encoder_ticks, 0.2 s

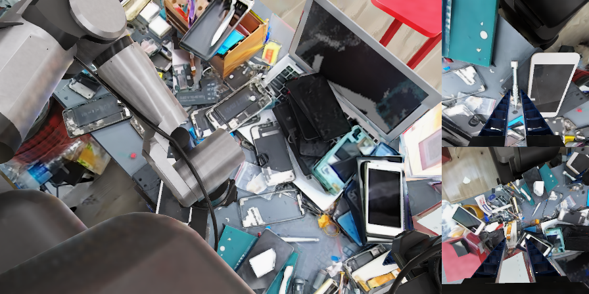R joints -97 -71 97 -104 74 -70 -23, 343 -208 233, -13 4 -99, 28 96 0, 39. L joints -65 43 -97 -111 -127 -63 -44, 237 126 30, 0 0 -100, -64 77 0, 20. Camera 144 -13 912, 21 21 -95, 71 -70 0
946,1237,3150,864,2892,1252,1789,39,1306,2543,944,786,598,1328,1551,20

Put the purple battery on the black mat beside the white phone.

946,1237,3150,864,2892,1252,1789,40,1306,2542,944,786,597,1327,1551,26
